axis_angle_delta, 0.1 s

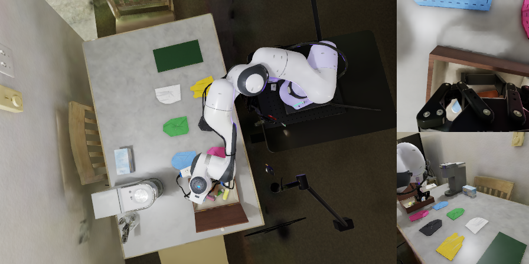R 567 360 19, -9 10 -99, -99 -16 7, 59. Camera 574 223 1414, -2 -10 -99, -97 23 0

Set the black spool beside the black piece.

position: -0.1 -0.2 0.1; rotation: -0.96 0.27 0.00 0.5; gripper: 1.9
